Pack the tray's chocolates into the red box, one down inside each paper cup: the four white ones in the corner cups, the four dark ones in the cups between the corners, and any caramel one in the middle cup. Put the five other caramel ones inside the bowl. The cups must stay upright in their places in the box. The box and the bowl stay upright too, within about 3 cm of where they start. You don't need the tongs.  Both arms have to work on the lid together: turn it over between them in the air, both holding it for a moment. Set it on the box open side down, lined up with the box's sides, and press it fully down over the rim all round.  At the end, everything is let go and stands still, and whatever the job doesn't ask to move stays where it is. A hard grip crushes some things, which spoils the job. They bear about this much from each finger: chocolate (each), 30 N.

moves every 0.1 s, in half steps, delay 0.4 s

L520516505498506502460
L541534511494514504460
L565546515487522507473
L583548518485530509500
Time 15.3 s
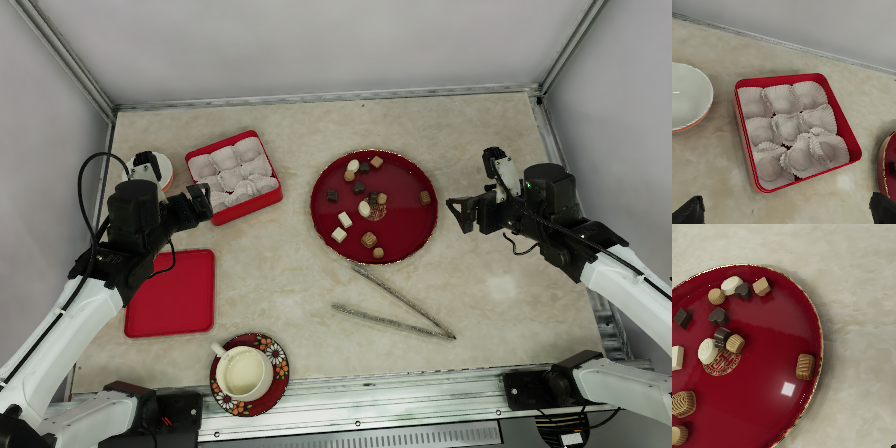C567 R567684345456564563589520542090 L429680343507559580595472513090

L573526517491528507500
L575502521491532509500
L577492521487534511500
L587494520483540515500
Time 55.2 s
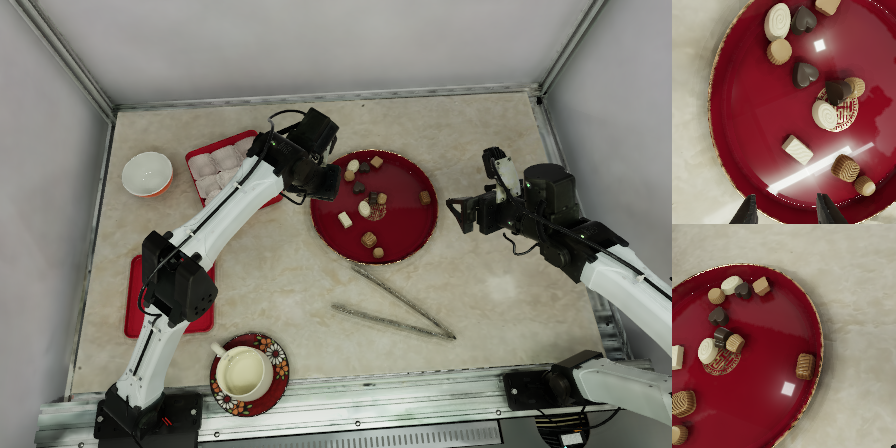C567 R567685345456564563589520542090 L500701353531593521594474476031

L536530438487474511500
L537536434487478511500
L534542436489480513500
L528554440489484515500
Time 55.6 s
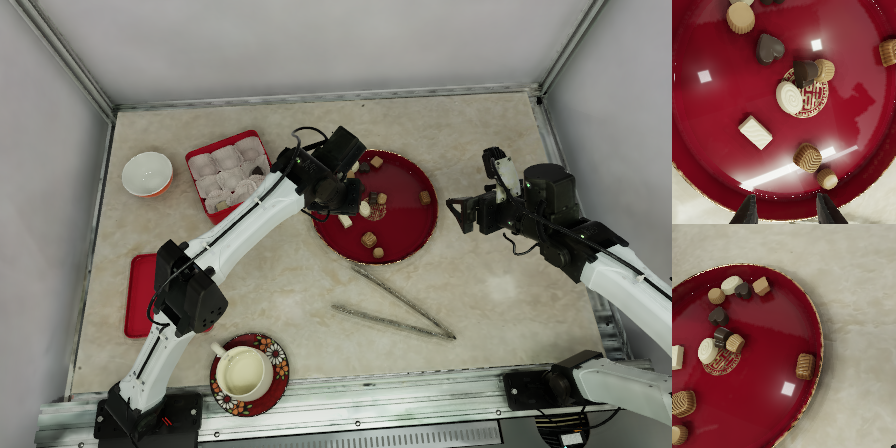C567 R567685345456564563589520542090 L510701344531593520595472486031

L515556455491488515500
L506564466493492516500
L498570474495494518500
L498574476497498518500
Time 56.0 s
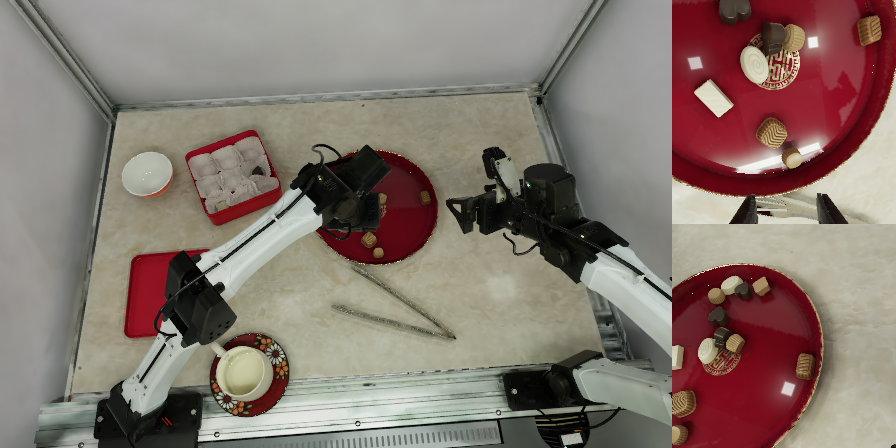C567 R567685345456564563589520542090 L519700334531593518595470494031

L498572478497498518500
L502564478499502514500
L501560480499502514500
L497562482499500514500
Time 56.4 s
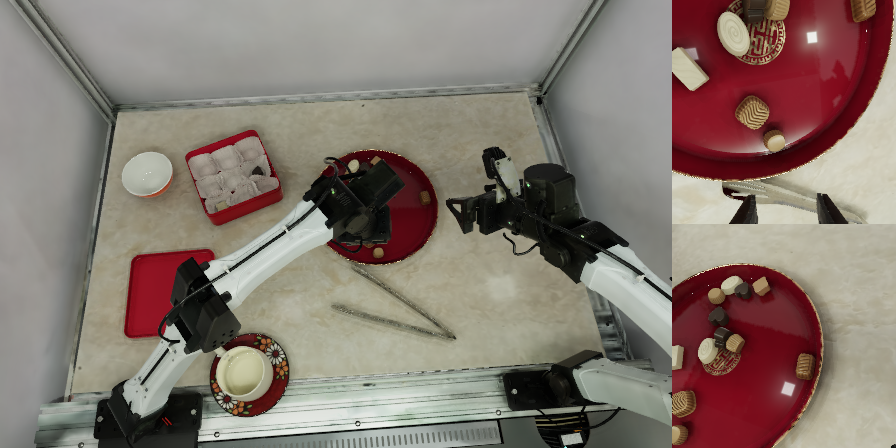C567 R567685345456564563589520542090 L521702330530594516595470496031

L497554484501500514500
L499554484501500512500
L495550486501500514500
L493544489501500512500
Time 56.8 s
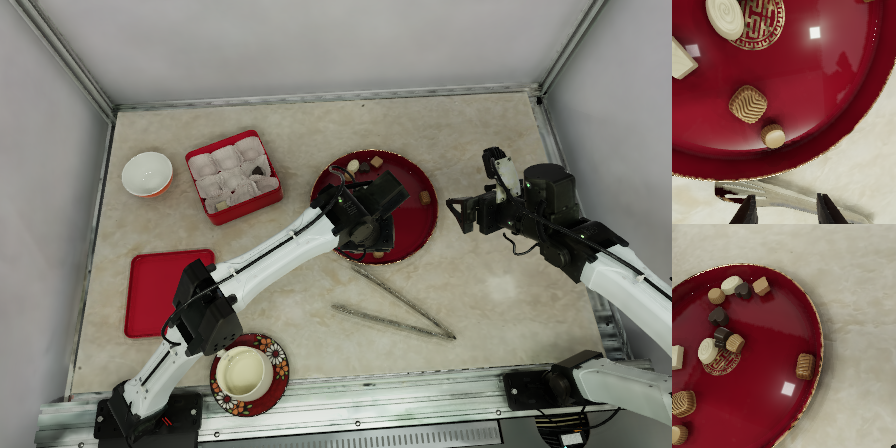C567 R567685345456564563589520542090 L523705327529594515596471495031

L488538495501498512500
L486540497501498512500
L484538495501498514500
L484538495501498514500
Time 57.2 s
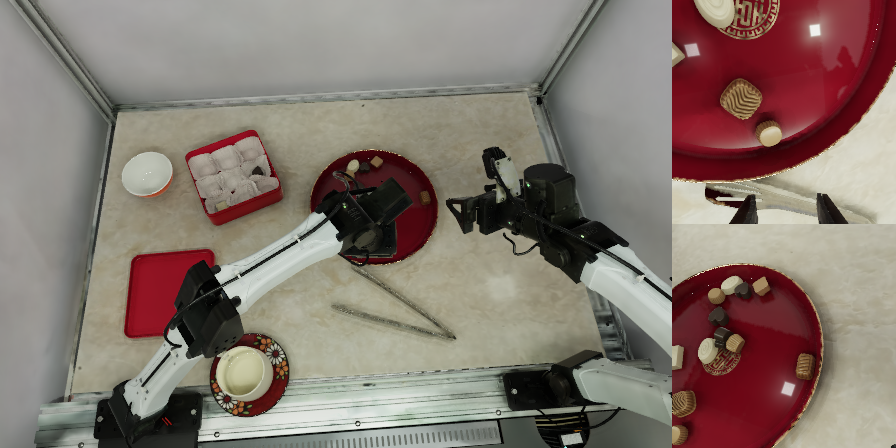C567 R567685345456564563589520542090 L525707325530594515596471494031

L486532495499498512500
L490526495499498510500
L494520498500500506500
L494520498
